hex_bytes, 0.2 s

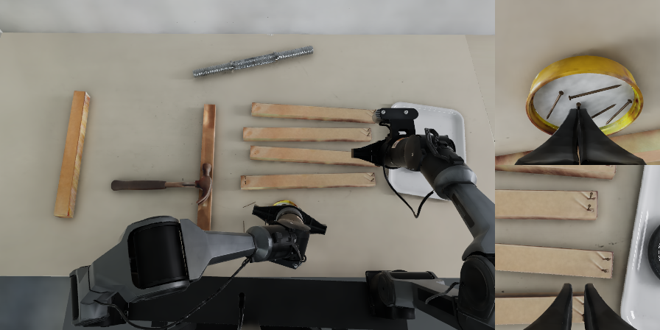R 305 742 300, 0 93 36, 100 0 0, 9. L 98 827 179, 8 91 42, -96 -4 27, 0. Camera 851, 0 94 34, 100 0 0

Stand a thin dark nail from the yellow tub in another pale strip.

800800800800800800EC97BD81276B7FF803800FFF
